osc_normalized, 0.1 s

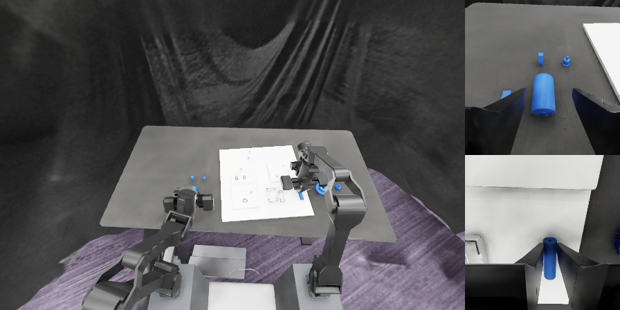R 356 -257 26, -5 -1 -100, 10 -100 0, 14. L 316 208 67, 84 6 -55, 7 -100 -1, 50. Camera -90 22 844, 62 2 -78, 0 -100 -2

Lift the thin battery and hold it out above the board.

[-0.001, 0.001, -0.004, 0.000, 0.000, 0.000, 0.84, 0.000, 0.000, 0.000, 0.000, 0.000, 0.000, -0.18]
